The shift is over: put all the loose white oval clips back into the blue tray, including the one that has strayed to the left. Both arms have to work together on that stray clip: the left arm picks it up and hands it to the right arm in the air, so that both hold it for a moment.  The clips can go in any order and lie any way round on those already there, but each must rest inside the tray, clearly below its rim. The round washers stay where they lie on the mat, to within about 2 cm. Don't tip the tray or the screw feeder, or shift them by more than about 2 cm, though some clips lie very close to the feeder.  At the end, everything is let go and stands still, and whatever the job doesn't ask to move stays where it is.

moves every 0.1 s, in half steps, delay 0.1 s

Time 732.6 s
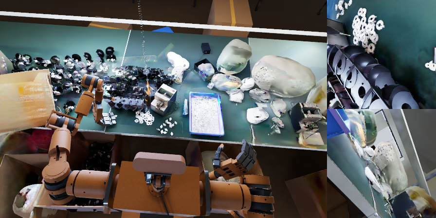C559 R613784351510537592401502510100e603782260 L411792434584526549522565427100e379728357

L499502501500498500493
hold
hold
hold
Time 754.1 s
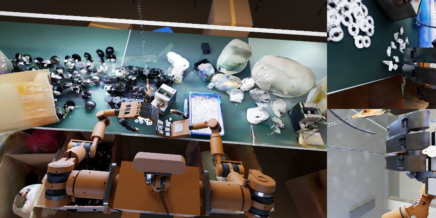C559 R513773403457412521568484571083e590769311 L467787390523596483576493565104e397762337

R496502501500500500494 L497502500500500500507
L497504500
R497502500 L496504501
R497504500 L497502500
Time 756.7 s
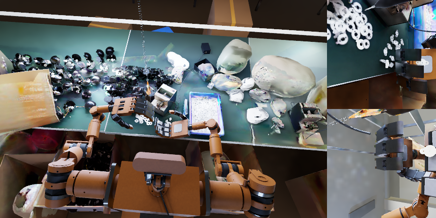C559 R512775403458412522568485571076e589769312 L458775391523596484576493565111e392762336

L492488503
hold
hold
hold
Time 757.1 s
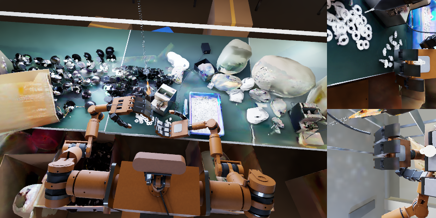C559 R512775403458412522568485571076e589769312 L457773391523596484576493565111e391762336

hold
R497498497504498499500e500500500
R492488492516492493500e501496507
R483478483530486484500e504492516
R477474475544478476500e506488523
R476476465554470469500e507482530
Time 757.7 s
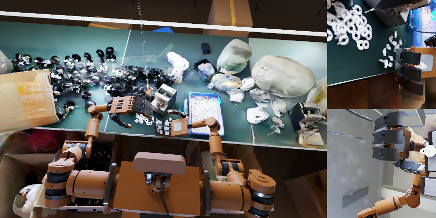C559 R508770399448415497557463573077e589767315 L457773391523596484576493565111e391762336

R479480462561464465500e509478534
R486488460566460459500e510474538
R496498462571456455500e513472538
R510508467572454450500e513468541
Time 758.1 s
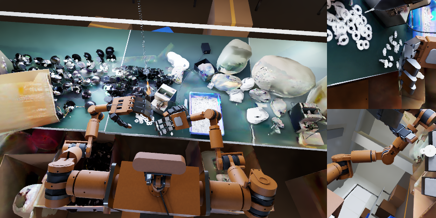C559 R505767391436442449525422558077e591763321 L457773391523596484576493565111e391762336

R525516480569454448500e513468538
R540516494568454446500e511464540
R551514506565456446500e514466537
R557510517559460446500e513466533
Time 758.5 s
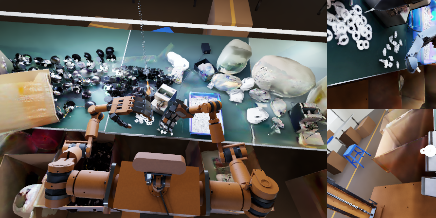C559 R513771387455512411470404502077e594755330 L457773391523596484576493565111e391762336

R558504524551464449500e510468530
R557498528544470456500e511472525
R550492527535476465500e510478518
R538492521524484473500e506482514
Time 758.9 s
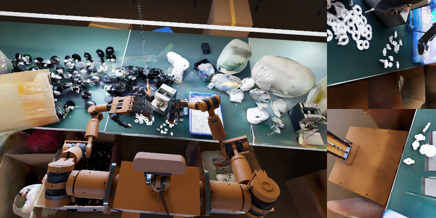C559 R525772392488551415445425462077e596749335 L457773391523596484576493565111e391762336

R523494514513492484500e503488508
R508498506506496494500e501494504
hold
hold
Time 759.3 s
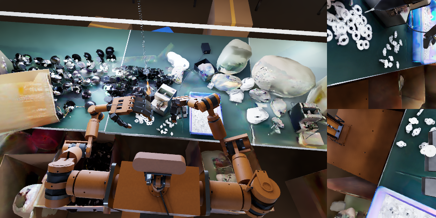C559 R528771394495557418442432456077e597748337 L457773391523596484576493565111e391762336

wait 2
R520508514504500496500e507500499
R576526548516500482500e530508493
R643544583530498465500e554516486
R690546596535498453500e571520477
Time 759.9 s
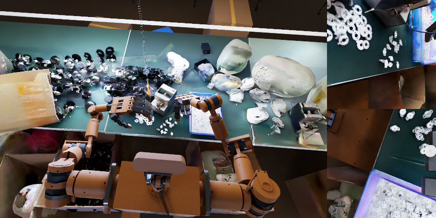C559 R539774401503565424436442449077e601749336 L457773391523596484576493565111e391762336

R705538589532498448500e573520474
R681522568525498452500e562516474
R616508539516500470500e541510482
R547504513506502489500e517504491
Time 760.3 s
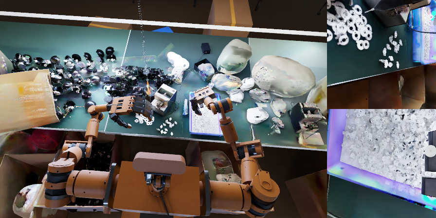C559 R578781418528574439423479439077e614752331 L457773391523596484576493565111e391762336

R507502501
hold
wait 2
R500512500
R500524500
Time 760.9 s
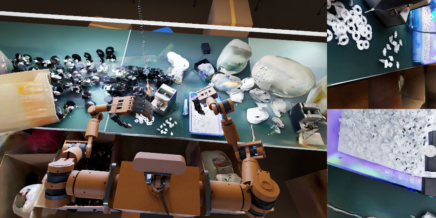C559 R582781419531574440423483439077e616753330 L457773391523596484576493565111e391762336

R500524500
R500522494e487524482
R500522486e486528475
R499516487
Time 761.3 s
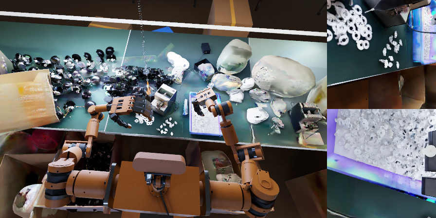C559 R582786418531574440423483439077e615756328 L457773391523596484576493565111e391762336

R500508483500500500522
R501504476500500500522
R504504473
R506504477
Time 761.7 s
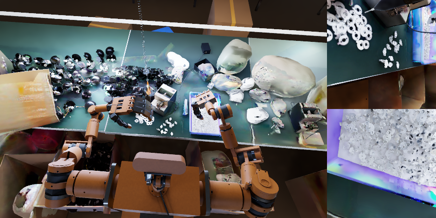C559 R581788413531574440423483439097e615759324 L457773391523596484576493565111e391762336

R504504479500500500518e500516480
R504504476500500500517e499518479
R504504476
R504504479
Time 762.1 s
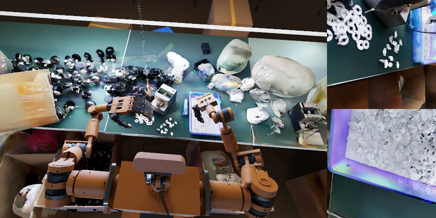C559 R582789409531574441423483439114e616762321 L457773391523596484576493565111e391762336

R504504482
R501502487
R501508496
R501512499
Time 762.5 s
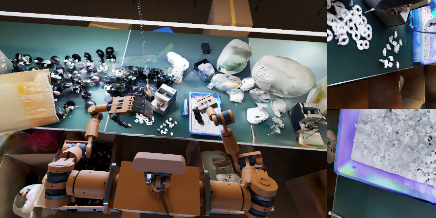C559 R582789406531574440423483439114e617763318 L457773391523596484576493565111e391762336

R501512499
R503510500
R504510501
R504510501
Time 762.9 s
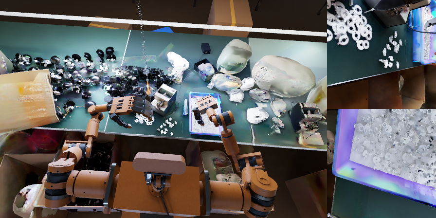C559 R582791406530575441423483439114e617764318 L457773391523596484576493565111e391762336

R503508500
R503506500
R503506500
R503506500
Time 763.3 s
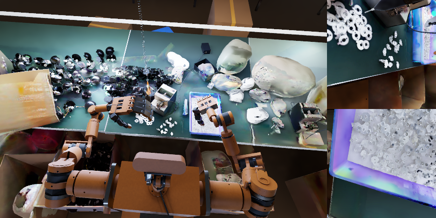C559 R583792407530575441423483438114e617764317 L457773391523596484576493565111e391762336

R504508499
R504506499
R506506500
R504506501
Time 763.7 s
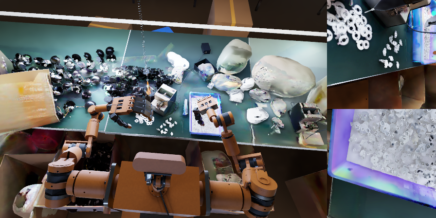C559 R583793407530575441423483438114e618765316 L457773391523596484576493565111e391762336

R503506500
R504504499
R504504499
R504506499
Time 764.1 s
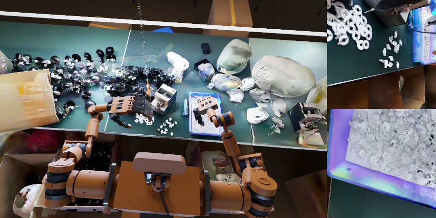C559 R583794407530575441423483438114e618765316 L457773391523596484576493565111e391762336

R506506500
R506506500
R504506499
R504506499
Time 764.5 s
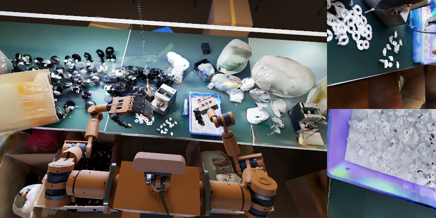C559 R584794407530575442423483438114e618765316 L457773391523596484576493565111e391762336

R504506499
R504504499
R503502497
hold
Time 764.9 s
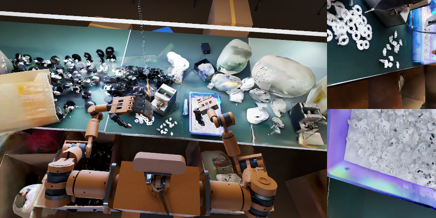C559 R584795407530575442423483438114e619765315 L457773391523596484576493565111e391762336

R503502500
R503504500
R503504497
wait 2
R501490499
R501478499
R501474499
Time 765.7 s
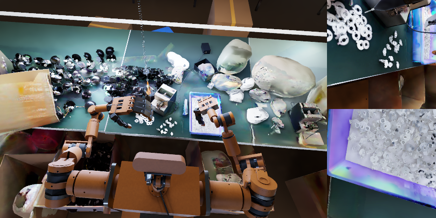C559 R585794407530575441423483438114e619765316 L457773391523596484576493565111e391762336

R500474500
R500474500
R500472500
R500472500
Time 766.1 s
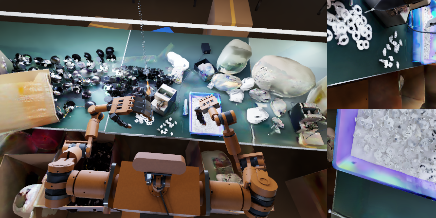C559 R586790406531574440422483439114e619763318 L457773391523596484576493565111e391762336

R500470500
R500470500
R501472501
R500472500
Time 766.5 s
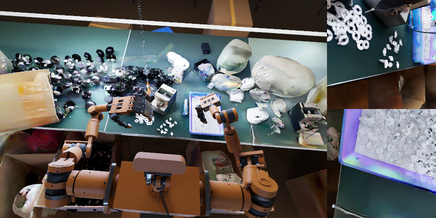C559 R586783406531574440422483439114e618760321 L457773391523596484576493565111e391762336

R500472500
R500472500
R500472500
R499484501
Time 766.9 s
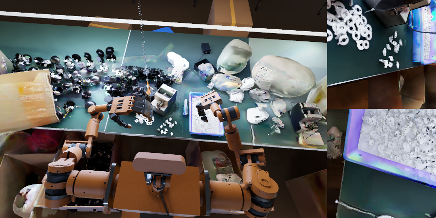C559 R586778406531574440422483439114e618758324 L457773391523596484576493565111e391762336

R499496501e490504499
Re493506496
hold
hold
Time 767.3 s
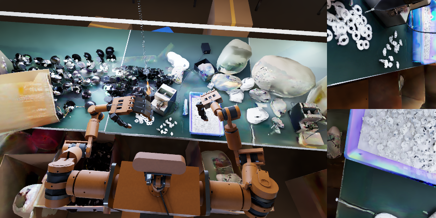C559 R586776407531574441423483439114e617758325 L457773391523596484576493565111e391762336

hold
L506502500504502501500e501498501
L523506497518506510500e504494507
L541510496535514521500e507490510
L557510497554520528500e511482520
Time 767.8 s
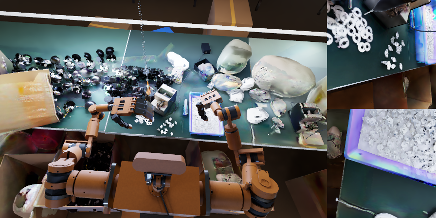C559 R586776407531574441423483439114e617758325 L461775391515599496579491560111e391761338

L566508501569526532500e513478521
L571504506583532535500e513472527
L575494510598538535500e514470528
L579476514608544531500e516466530
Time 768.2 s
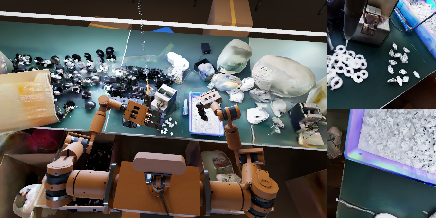C559 R586776407531574441423483439114e617758325 L474776392498588547592484535111e393756342

L581458513613548528500e514462531
L585438503615552524500e514460531
L588422489613556520500e514458531
L586414470610560517500e513458527
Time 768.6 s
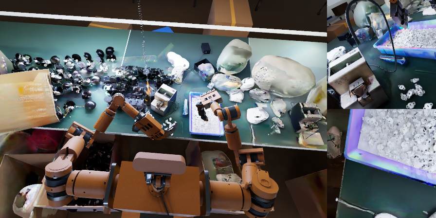C559 R586776407531574441423483439114e617758325 L492766393516523596599493485111e396749348

L581414450603560513500e511460525
L573418435592556510500e509462523
L561430428579550508500e509466520
L547446428565542506500e506472514
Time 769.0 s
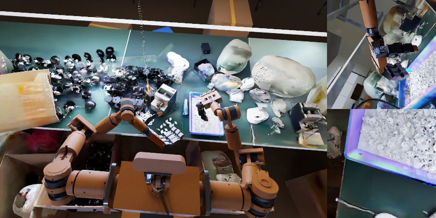C559 R586776407531574441423483439114e617758325 L511746380560455566580531448111e398740354

L531462443545530503500e503480511
L516478467525516503500e501486507
L506492489510506501500e501494501
hold
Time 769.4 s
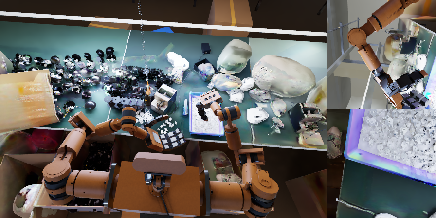C559 R586776407531574441423483439114e617758325 L515741372569444545571544445111e399737355

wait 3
Le500502500
L506500503504502499500e499502499
L511498506508506500500e500504497
L516498507513508499500e503506497
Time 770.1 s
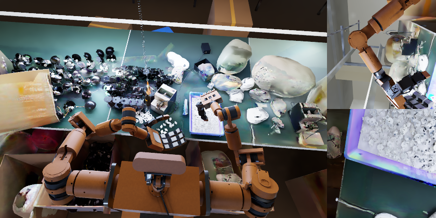C559 R586776407531574441423483439114e617758325 L516740372570442541570546445111e399737355

L518498510518510499500e501508496
L524496513523512500500e504508496
L527498513524512501500e504508496
L528500511530516501500e503510494
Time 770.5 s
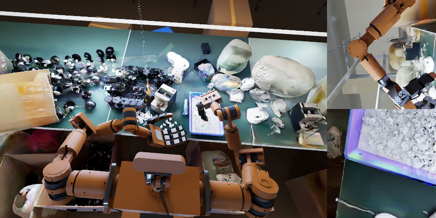C559 R586776407531574441423483439114e617758325 L521739374573437526565554447111e400738355

L530504510534518503500e501512493
L530508510537520506500e504512493
L530512507540522508500e506514492
L527518507542522511500e504514490
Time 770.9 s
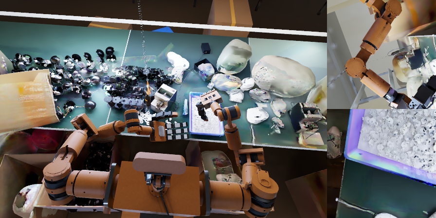C559 R586776407531574441423483439114e617758325 L528740376577437497555570454111e400740353

L527526504545524514500e504514490
L524534504548524517500e504514490
L521540501550524521500e504514490
L517548500552526524500e506516489
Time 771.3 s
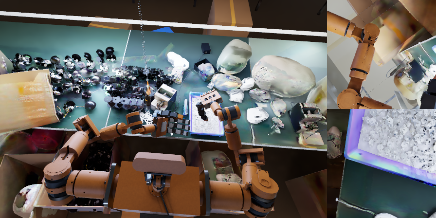C559 R586776407531574441423483439114e617758325 L534748376580458458535591477111e401744351

L513556501551526525500e503516489
L507562504552526530500e503514489
L503568506552526532500e506514489
L497572508552526535500e504516487
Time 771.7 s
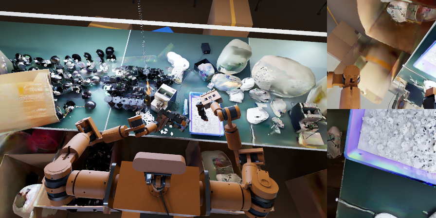C559 R586776407531574441423483439114e617758325 L535762377573499432512599511111e402747349

L492574511551526537500e504516487
L486572517551524537500e503514489
L482570521550522538500e503512489
L479568524547520538500e504512490
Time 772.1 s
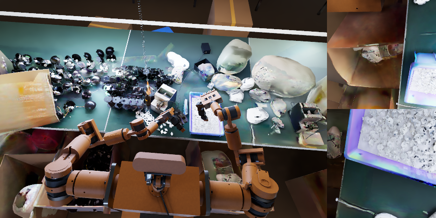C559 R586776407531574441423483439114e617758325 L533776379556541428492590544111e403750346

L476562524545520537500e503512489
L473556527542520537500e503512489
L472550528538518535500e503510492
L473542527535514532500e503508492
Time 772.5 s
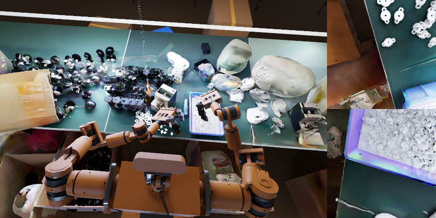C559 R586776407531574441423483439114e617758325 L526790386524578443477562575111e404752344

L477534525533512530500e503508492
L479528524528512525500e501508493
L482520521524510521500e500506494
L484514516520508517500e500504494
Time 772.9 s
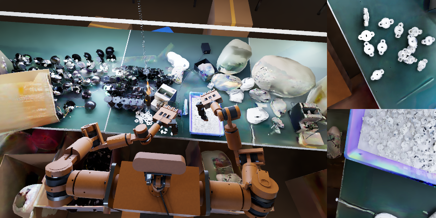C559 R586776407531574441423483439114e617758325 L522796390505591459474541587111e404754343

L489510511513506513500e500504497
L493506507507502507500e501502499
L497502503e500502500
hold
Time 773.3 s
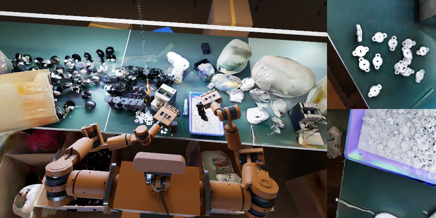C559 R586776407531574441423483439114e617758325 L520798392496594467474531592111e404754342

hold
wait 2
L504510507
L510518513
L510522513
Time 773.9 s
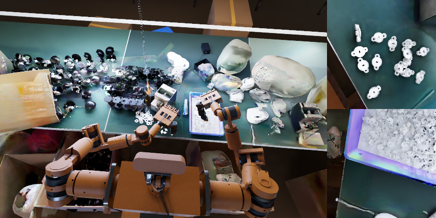C559 R586776407531574441423483439114e617758325 L520800393495594467474531592111e405754342

L509518511
L504520507
L501526501
L500520500
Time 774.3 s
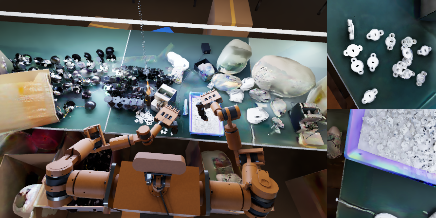C559 R586776407531574441423483439114e617758325 L522804395496594467474531592111e407755341

L497516497
L496522496
L500518486500496500500
L501510476500490500500
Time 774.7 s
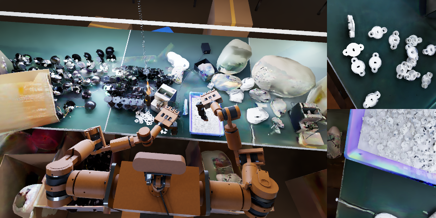C559 R586776407531574441423483439114e617758325 L522808395496594467474531591111e407757338

L501508479500490500500
L503504477500490500500
L504502473500488500500
L504502470499486501500
